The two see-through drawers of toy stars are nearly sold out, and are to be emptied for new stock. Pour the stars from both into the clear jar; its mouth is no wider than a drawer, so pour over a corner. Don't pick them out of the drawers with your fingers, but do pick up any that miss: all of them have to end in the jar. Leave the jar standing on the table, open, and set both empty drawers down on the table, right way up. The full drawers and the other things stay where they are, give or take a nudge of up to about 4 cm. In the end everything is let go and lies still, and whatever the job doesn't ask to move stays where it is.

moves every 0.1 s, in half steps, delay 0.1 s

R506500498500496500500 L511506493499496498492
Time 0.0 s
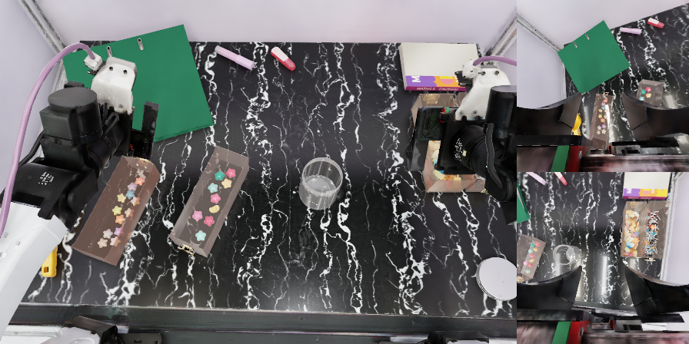C565 R572650332493569572600507503087 L437647346503549587596524483087

R510500499500492500500 L523510485501494496492
R532500497500492500500 L554526471500496492487
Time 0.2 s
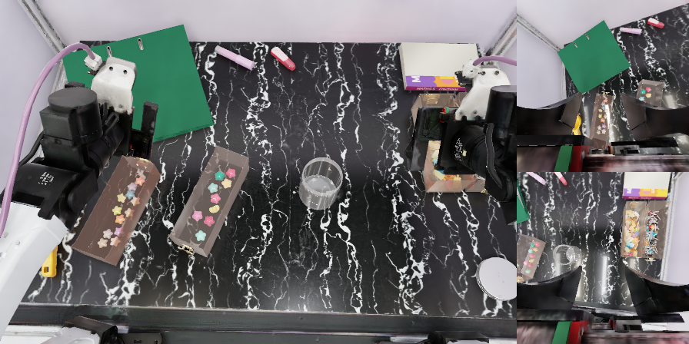C565 R572650332493569572600507503087 L437647346502549587596524484083

R553500498500492500500 L587540456497500488492
R576500498500494500500 L609548445498504484487
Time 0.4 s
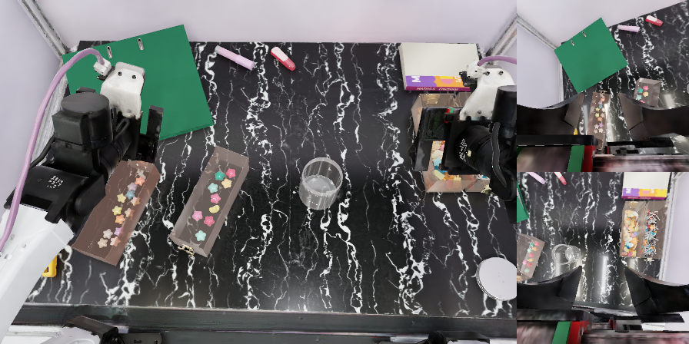C565 R575650332493569572600507503087 L442650343504551586596523482076

R584500498500494500500 L618546445501504481491
R577498500502494499500 L618554447500504477486
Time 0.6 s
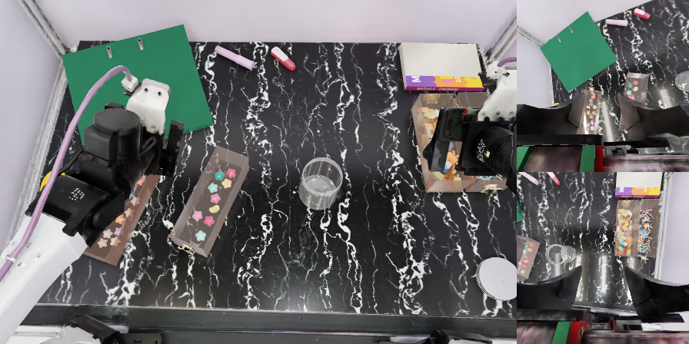C565 R580650332494569572600508501087 L449654340507553584595521478071

R565492503502492499500 L620554453501504475491
R543484507506492498500 L616562460501508473487
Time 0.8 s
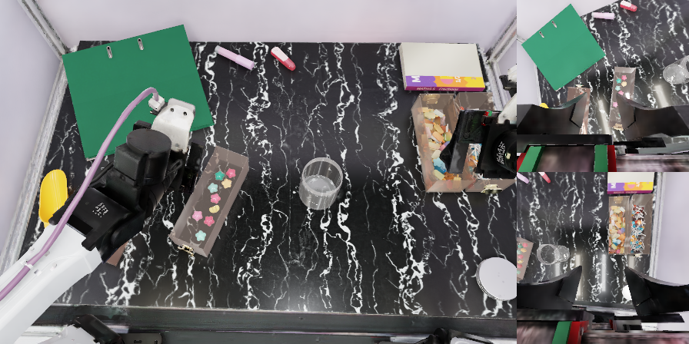C565 R589652331495571570600508498087 L461661333514556582594517472060

R529478509506492498500 L613576465499510473492
R515474510508492498500 L586590473494510477487
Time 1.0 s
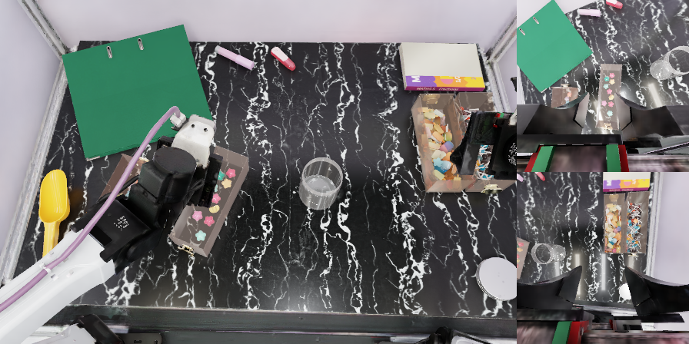C565 R593653330495572570600508498087 L470666328520556580594512467053

R505472511508492500500 L563590479494508479492
R501476510508492500500 L535568492495504481494
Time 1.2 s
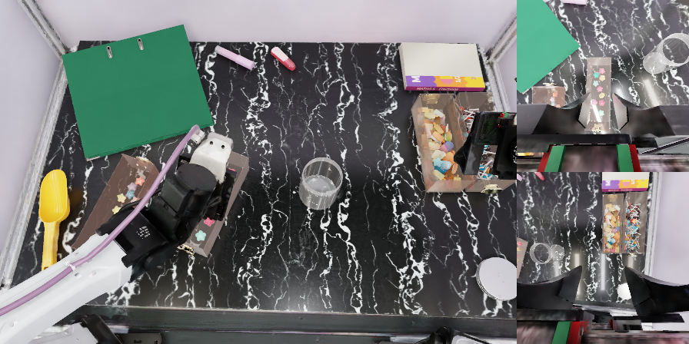C565 R594653331495572570600508499087 L475675325524559577593509464046

R500478508506494500500 L524548498497504482500
R502478508506494498500 L524518504502504483500
